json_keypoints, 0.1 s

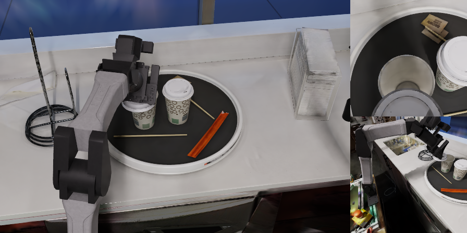R 501 -98 179, 72 -11 -69, -17 -98 -2, 70. Camera -435 -180 965, 74 -2 -67, -2 -100 0
{"arm": {"points": [414.8, -84.7, 261.5, 508.7, -54.2, 179.8, 493.2, -142.4, 178.2]}}

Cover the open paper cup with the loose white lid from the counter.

{"arm": {"points": [417.6, -82.7, 280.4, 516.7, -58.0, 204.6, 501.3, -140.8, 204.3]}}
